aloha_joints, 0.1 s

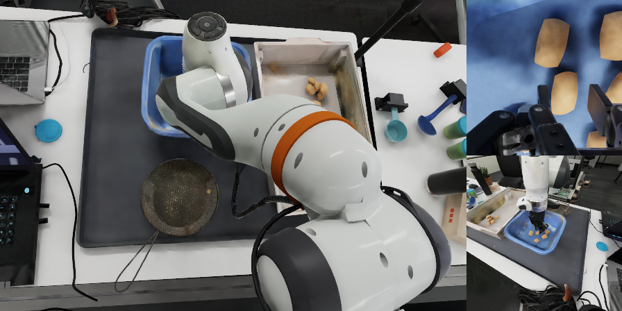R joints -1 37 17 -99 -16 136 41, 653 161 40, 0 0 -100, 33 94 0, 34. Camera 299 200 855, 23 -16 -96, -3 -99 16
[-0.020, 0.646, 0.292, -1.731, -0.279, 2.373, 0.722, 0.39]

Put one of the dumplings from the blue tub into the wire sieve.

[-0.015, 0.675, 0.284, -1.718, -0.290, 2.389, 0.729, 0.38]
